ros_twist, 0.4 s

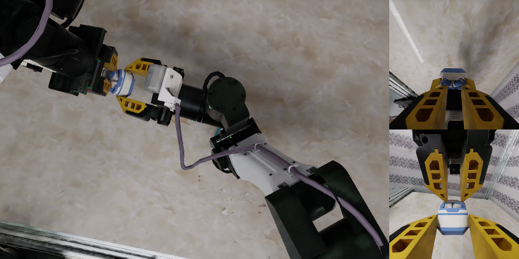R 350 131 162, 8 100 3, 98 -9 16, 44. L 349 157 194, 14 -28 -95, 98 -8 16, 17. Camera 154 -24 769, 23 4 -97, 19 -98 0

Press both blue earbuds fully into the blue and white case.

right_twist: {linear: {x: -0.001, y: 0.001, z: 0.000}, angular: {x: 0.00, y: 0.01, z: 0.02}}
right_gripper: {position: 0.000}
left_twist: {linear: {x: 0.000, y: 0.000, z: -0.001}, angular: {x: 0.00, y: 0.00, z: 0.00}}
left_gripper: {position: 0.017}
